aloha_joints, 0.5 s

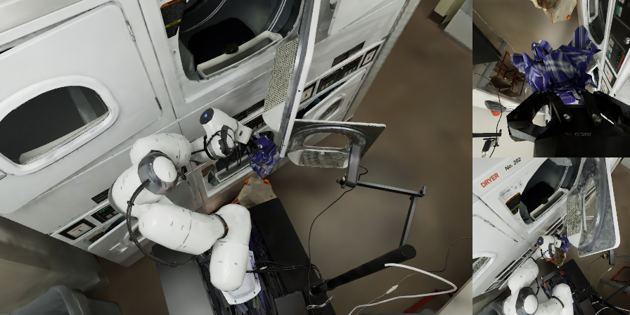R joints -120 -45 103 -146 15 158 76, 400 -285 1216, -14 -58 -80, 98 -21 -2, 41. Camera -165 44 2392, 41 -16 -90, -38 -92 -1
[-2.086, -0.791, 1.803, -2.547, 0.255, 2.751, 1.326, 0.47]

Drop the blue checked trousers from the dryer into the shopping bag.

[-2.177, -0.796, 1.873, -2.517, 0.278, 2.764, 1.339, 0.01]
